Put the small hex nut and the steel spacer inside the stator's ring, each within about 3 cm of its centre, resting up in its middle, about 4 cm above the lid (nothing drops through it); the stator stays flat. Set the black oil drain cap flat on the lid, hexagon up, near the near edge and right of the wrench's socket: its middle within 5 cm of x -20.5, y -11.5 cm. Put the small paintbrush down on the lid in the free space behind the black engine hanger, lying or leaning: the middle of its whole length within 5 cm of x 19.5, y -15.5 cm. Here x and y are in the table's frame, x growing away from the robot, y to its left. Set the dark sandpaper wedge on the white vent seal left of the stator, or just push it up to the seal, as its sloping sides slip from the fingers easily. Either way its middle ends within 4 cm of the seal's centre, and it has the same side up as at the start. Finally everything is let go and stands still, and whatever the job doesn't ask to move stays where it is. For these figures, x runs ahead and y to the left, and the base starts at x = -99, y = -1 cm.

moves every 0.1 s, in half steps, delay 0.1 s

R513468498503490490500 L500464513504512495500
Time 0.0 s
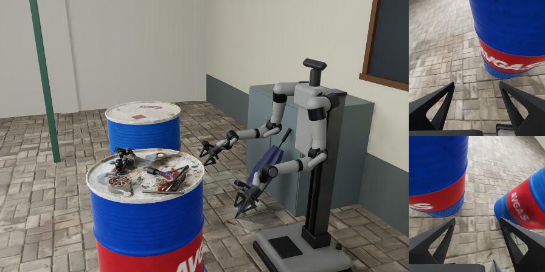C520 R496737780424565493471476592089e611686805 L542743643435567464470521593089e650687689

R524430497506482481500 L502426520504522489500
R530404497507476479492 L499400523504528487492
R528400497507474479492 L500398521505530485492
R531402495507474477491 L499396523505530485491
R533402496507474477500 L502396521504530487500
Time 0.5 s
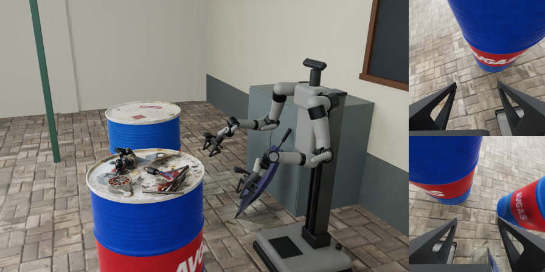C520 R504722780439578484452480585080e609681816 L543724651436575483492516598081e653682679

R531398495509474478493 L500396525504530487493
R530400497509474478500 L501398523503530484495
R532398498509474478494 L501394523505530485493
R531396502509474480500 L500388519504530487495
R531398502509476480493 L501392517502528486493
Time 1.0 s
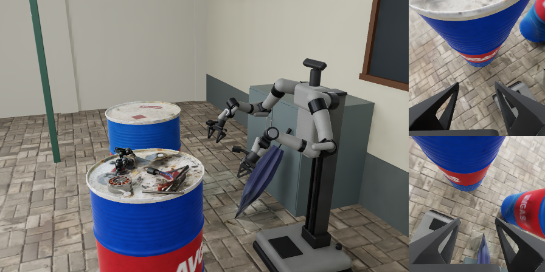C520 R513700778462590477430489571070e597661829 L543699659444583505521508597070e649665663

R530400503509478480495 L502396520502528486500
R526410504508480482495e471364526 L501408515502524488495
R519420506507484483500e482368517 L503420505501518490500
R510436509506488489500 L503442503501512492500
R508444502504490495500 L502454501500510494500e494428487
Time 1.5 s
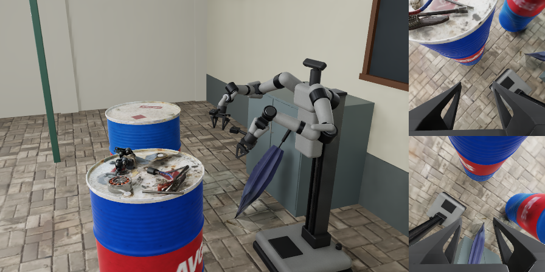C520 R522681778484596478417500556062e590633836 L543678666455587521544501590062e644643653

R504468501 L501476498501504496500e497452491
R500486500 L500484487
R497494501 L497492484
L497496489
L497496489
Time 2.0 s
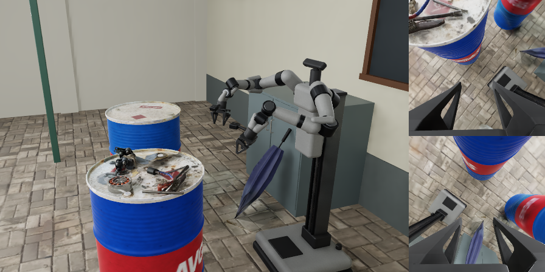C520 R522676778487597478415500553062e589625836 L544674668459588524547498588062e643635651

L499496491
L499498491
L500498494
L499498496
hold
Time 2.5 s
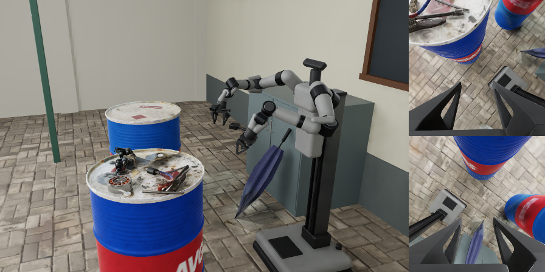C520 R522675778487597478415500553062e589625836 L544674667459588523546499589062e643635651

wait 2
B505500500
B510500501
B515500501
B518500501
B519500502
B519500502
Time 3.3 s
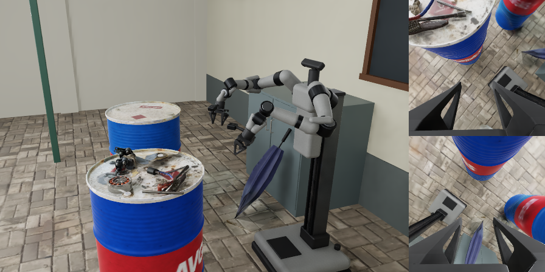C520 R519675777487597478415500553062e586625835 L540674665459588523546499589062e640635650

B519501502
B519501502
B520501502
B520501502
B520501502
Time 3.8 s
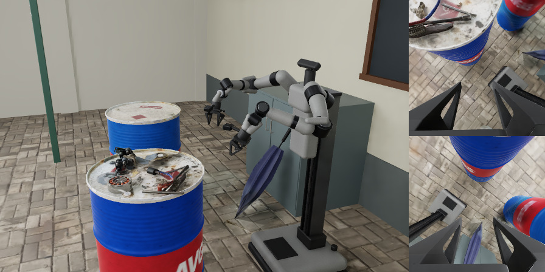C520 R513675774487597478415500553062e580625833 L535674663459588523546499589062e635635648

B520501502
B519501502
B519500502
B519500502
B519500502
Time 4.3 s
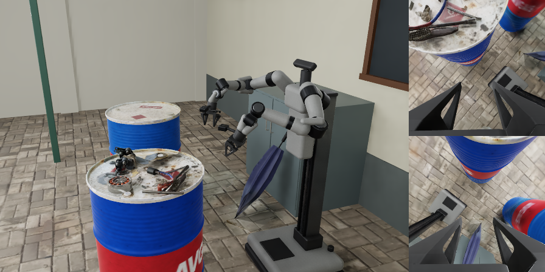C520 R507675771487597478415500552062e573625831 L529674660458588522545499589062e629635646

B519501502
B519501502
B519501502
B520501502
B520501502
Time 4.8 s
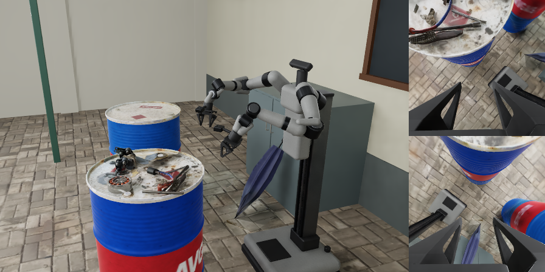C520 R501675769487597478415500552062e567625828 L524674658458588522545499589062e624635644

B520501502
B520501502
B519501502
B519501502
B519501502
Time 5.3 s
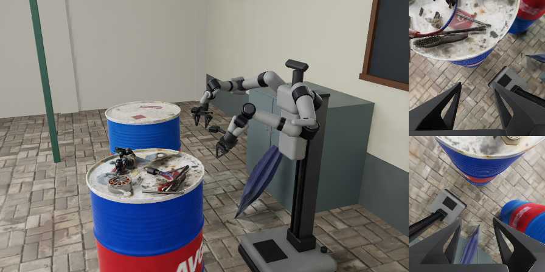C520 R494675766487597478414500552062e560625826 L518674655458588522544499590062e618635642

B519501502
B519501502
B519501502
B520501502
B520500502
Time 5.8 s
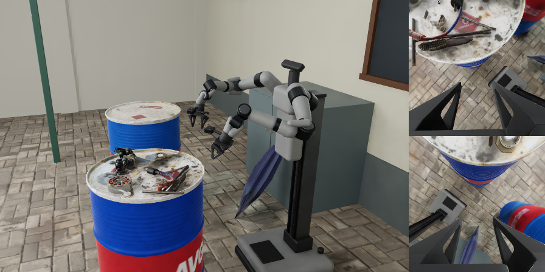C520 R488675763487597478414500551062e554625823 L513674652458588522544499590062e613635639

B520500503
B519501502
B519501502
B519501502
B519501502
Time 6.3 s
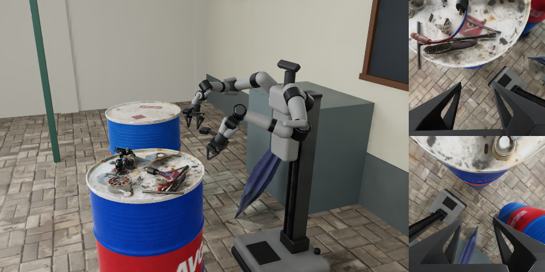C520 R482675760487597478414500551062e547625821 L507674649458588522544499590062e607635637

B520501502
B520501502
B520501502
B519501502
B519501502
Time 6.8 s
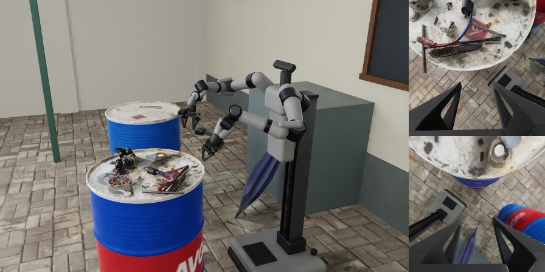C520 R476675757487597478414500550062e541625818 L502674647458588521543499590062e602635635

B519501502
B519501502
B519501502
B519501502
B519501502
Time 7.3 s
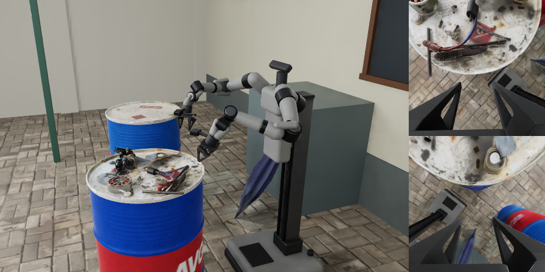C520 R470675754487597478413500550062e535625815 L496674644458588521543499590062e597635633

B520500502
B520500502
B520501502
B520501503
B519501502
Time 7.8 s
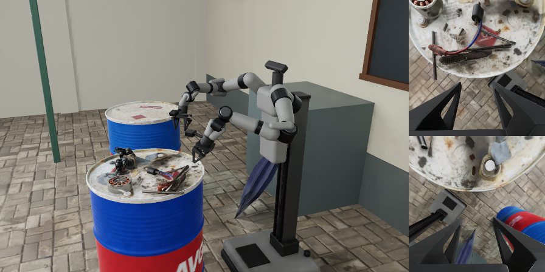C520 R464675751488597478413500549062e528625813 L491674641458588521542499591062e591635630

B519501502
B519501502
B519501502
B519501503
B519501502
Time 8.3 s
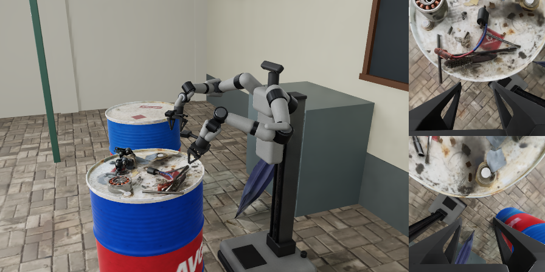C520 R458675748488597478413500549062e522625810 L485674638458588521542499591062e586635628

B519501502
B520501502
B520501502
B520501502
B520501502
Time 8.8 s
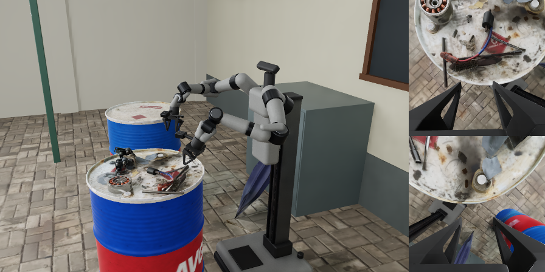C520 R452675745488597478412500548062e516625807 L480674635457588520541499591062e581635625

B519500502
B519500502
B519501502
B519501502
B520501502
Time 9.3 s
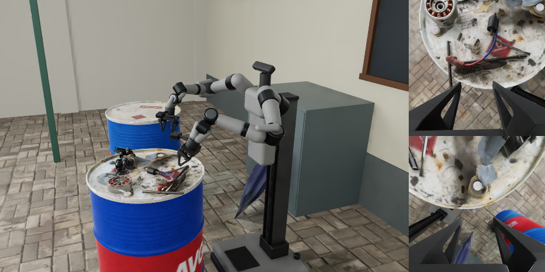C520 R446675742488597478412500548062e509625805 L474674632457588520541499591062e575635623

B520501502
B520501502
B519501502
B519501502
B519501503
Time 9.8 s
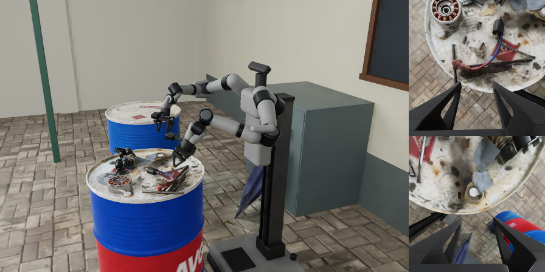C520 R440675739488597478412500548062e503625802 L469674629457588520540499592062e570635621

B519501502
B519501502
B519501502
B519501502
B520501502
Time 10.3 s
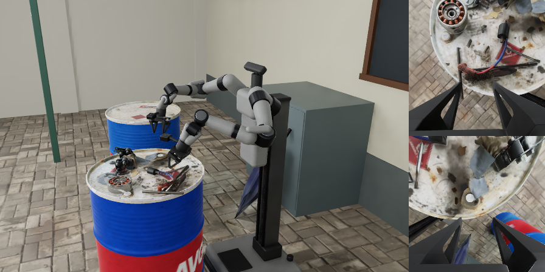C520 R434675736488597478412500547062e497625799 L464674626457588520540499592062e564635618

B520501502
B520500502
B520500502
B519500502
B519501502
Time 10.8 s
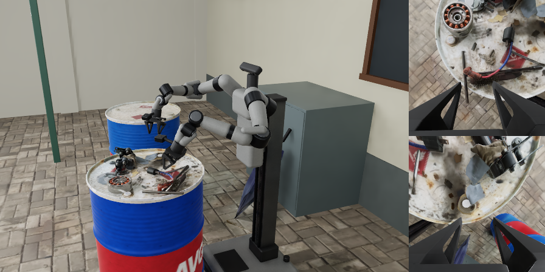C520 R428675733488597477412500547062e490625796 L458674623457588520539499592062e559635616

B519501502
B519501502
B519501503
B520501503
B520501502
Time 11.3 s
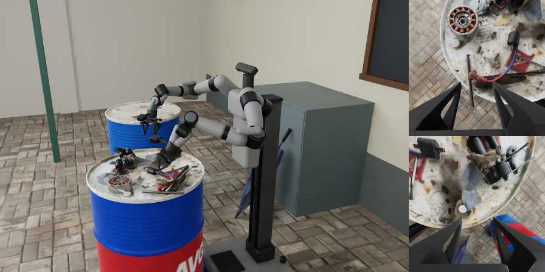C520 R422675729488597477411500546062e484625793 L453674620457588519539499592062e554635613

B520501502
B520501502
B519501502
B519501502
B514501501
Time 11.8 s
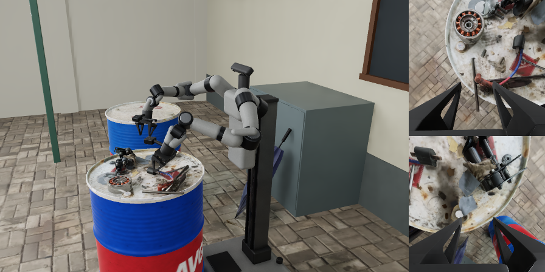C520 R416675726489597477411500546062e478625790 L447674617457588519538499592062e549635611

B509501501
hold
hold
hold
hold
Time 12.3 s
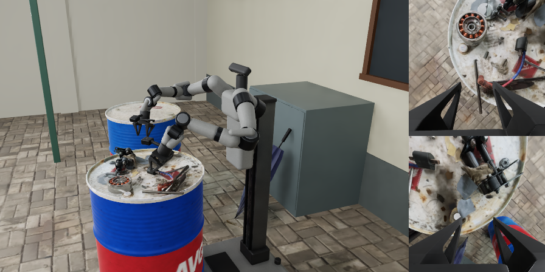C520 R414675725489597477411500545062e475625789 L445674616457588519538499592062e545636610

L479516530499498497494
L456532562499496493494
L441546597499496491492
L436548603499496493495
L432544602497496492492
L434546602498496490495e410526572
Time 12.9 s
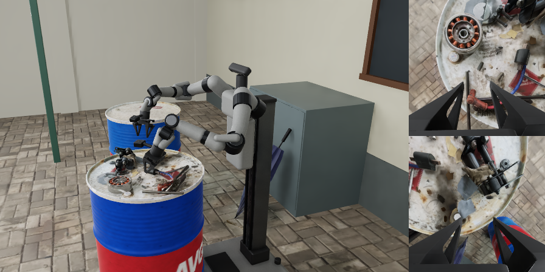C520 R414675724489597477411500545062e475625789 L434683630461591514532499595050e530644619

L434542602499496493493
L437540601499496493495
L450538587499496493494
L461534577501498494500
L477530544
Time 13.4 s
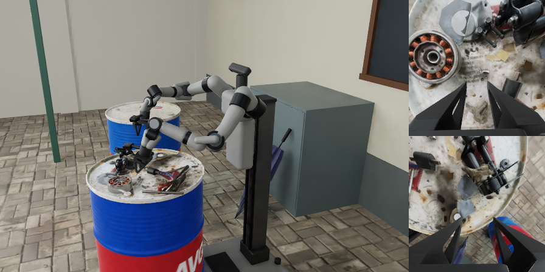C520 R414675724489597477411500545062e475625789 L420693651466594511527499596040e512649637

L490530519e491496511
L496520505e499494497
L504514502
hold
hold
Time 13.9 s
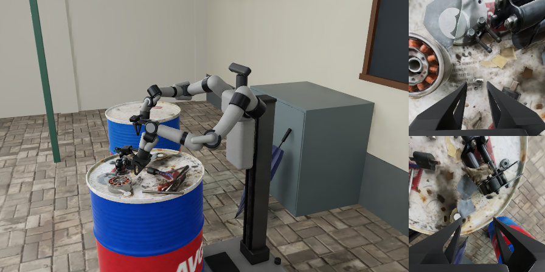C520 R414675724489597477411500545062e475625789 L418698655468594511526498596039e509649641

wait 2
L501504503
L502510505
L504512506
L504516506
L507520505500498500500
L505518504
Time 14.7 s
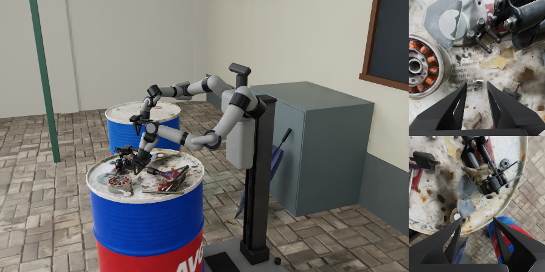C520 R414675724489597477411500545062e475625789 L417699655466594510527499596039e509649641

L505520504e501490494
L502516501e499482491
L502510494
L501510494
L501514498
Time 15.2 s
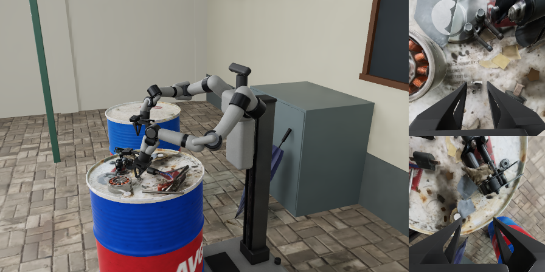C520 R414675724489597477411500545062e475625789 L418702656466594510526499597039e510649640

L502516501
L504514502e497488497
L504514502e498484495
L502512496
L499506493
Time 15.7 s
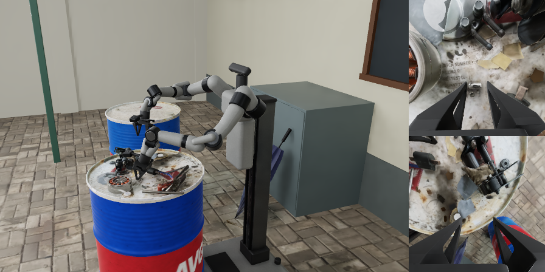C520 R414675724489597477411500545062e475625789 L418705657467594510526499597039e510648639

L503510499
L502512501
L502516501
L504516502e496490498
L500500500
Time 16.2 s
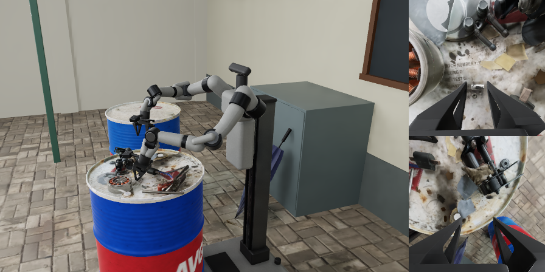C520 R414675724489597477411500545062e475625789 L417706656466594509526500597039e510647639

L500500500500500500500
hold
L502504501
L502504501500500500495
L502504501500500500495
L502502501500500500492
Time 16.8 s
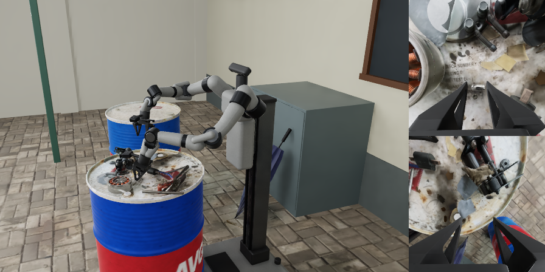C520 R414675724489597477411500545062e475625789 L417706656466593509526500597036e509646639

L501502503500500500492
L501502503501500498492
L501502503501500498492
L502502501500500500492
L502502501500500500492
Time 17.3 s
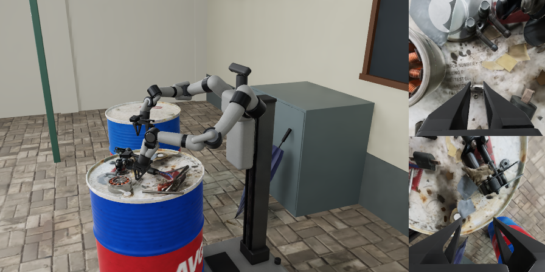C520 R414675724489597477411500545062e475625789 L417706655466593509525500597023e509646639

L501502503501500498495
L501502503501500498495
L501488498500500500506
L501472498
L500446500
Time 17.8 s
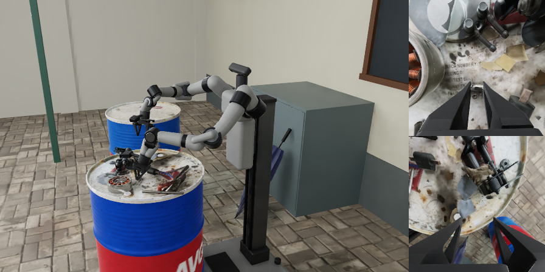C520 R414675724489597477411500545062e475625789 L418706657466594510526500597023e509645639

L498430495
L491444492
L492472494
L498494495
L500496496
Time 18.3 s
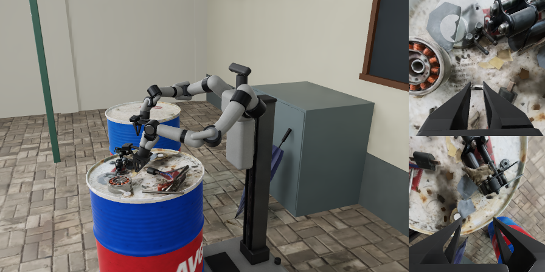C520 R414675724489597477411500545062e475625789 L417696657465593509526500596023e509643638

L500498496
L500498496
L500498496
L500498496
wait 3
L497476497
L496454494
L480456481499500506500
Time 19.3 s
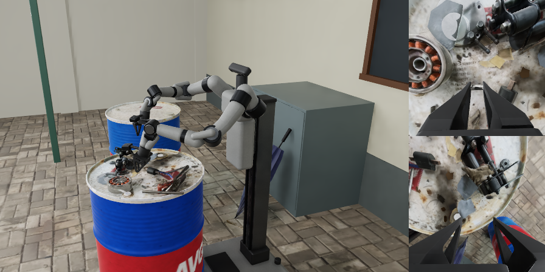C520 R414675724489597477411500545062e475625789 L418695656467594509526500597023e509642637

L468468469500500511500
L453490443497498516500
L444504428497498518500
L444506428496498515500e489458506
L446502433496498515500e485464515
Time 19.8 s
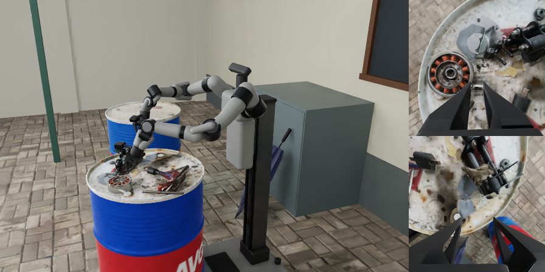C520 R414675724489597477411500545062e475625789 L408691643457590508523502597023e507634636

L451496453497502516500
L454498470498504514500
L467510480499502508500
L479520493499502506500
L486520512
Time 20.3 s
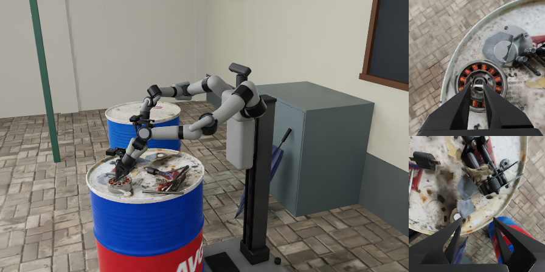C520 R414675724489597477411500545062e475625789 L399694629449586505521507598023e504629640

L491516511
L497514507
L497506507
L496502509
L497502507
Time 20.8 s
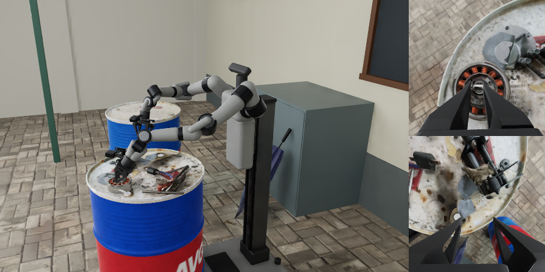C520 R414675724489597477411500545062e475625789 L398696630447585505521507598023e503630642

L496502509
L497502507
L497502507
L498502506
L498502506
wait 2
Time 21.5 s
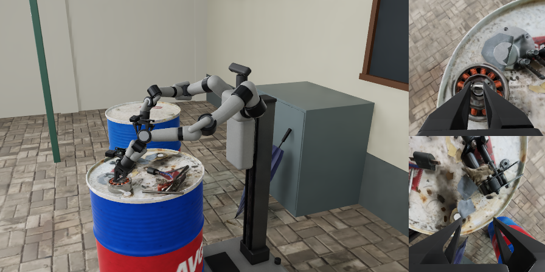C520 R414675724489597477411500545062e475625789 L397696630447584506522507597023e503630642

hold
L501502503501500498514
L501500503501500498510
L500502504501500498506
L500500504
L500500504
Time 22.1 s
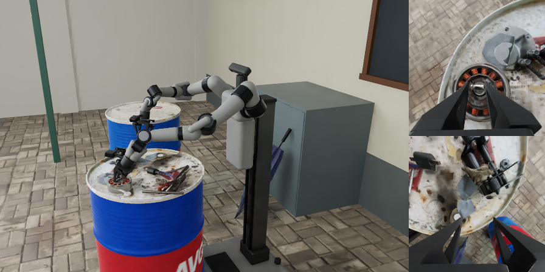C520 R414675724489597477411500545062e475625789 L397696630447584506521507597033e503630642

hold
L503478503
L505456504
L516454509497508497500
L527466507494512493500
